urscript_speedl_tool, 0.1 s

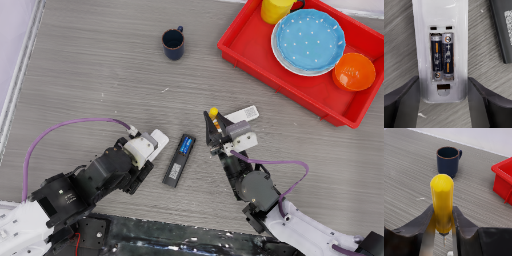R 47 589 164, -38 -5 92, 92 0 38, 15. L -144 704 57, 39 81 44, 74 1 -67, 49. Camera 756, 0 98 22, 100 0 0

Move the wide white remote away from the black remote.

speedl(in_tool([0.000, 0.000, 0.000, 0.00, 0.00, 0.00]), a=5) # right
rq_move(255) # right
speedl(in_tool([0.073, -0.084, 0.047, -0.19, -0.09, 0.28]), a=5) # left
rq_move(156) # left
